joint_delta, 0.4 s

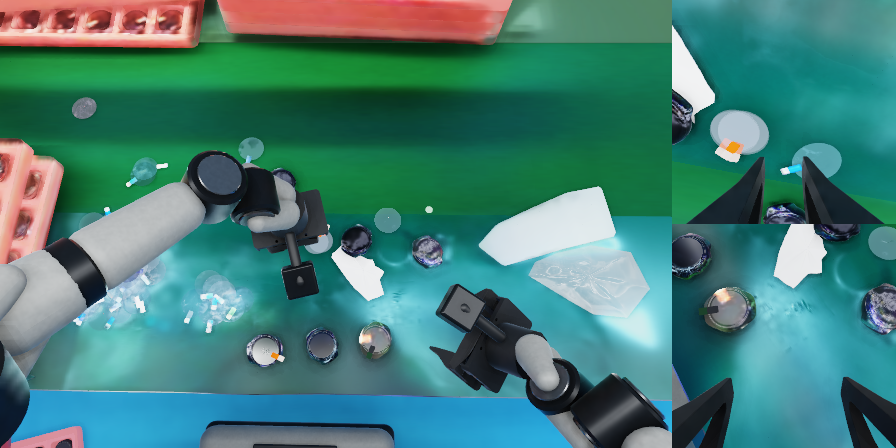R joints -35 92 -63 -118 40 5 -28, 351 -262 78, 32 53 -79, 85 -52 0, 68. L joints -67 1 -79 -49 -28 -31 -60, 489 -39 51, 1 -1 -100, -24 97 -1, 23. Camera 257 -121 794, 32 2 -95, 1 -100 -2

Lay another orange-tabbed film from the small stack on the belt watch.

R500500500500500500500501 L510467515534486496484501
